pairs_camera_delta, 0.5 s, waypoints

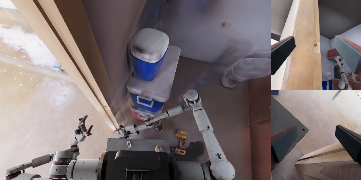R -149 372 1156, -84 36 41, -44 -89 -12, 69. L -295 198 878, 53 -67 -52, 55 73 -39, 69. Camera 1716, -2 -46 -89

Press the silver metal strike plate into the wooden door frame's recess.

R: position x=+78 y=+65 z=+56 rotation rx=-25.2 ry=-1.5 rz=+1.9 grip=+1 | L: position x=+0 y=+0 z=+0 grip=+1
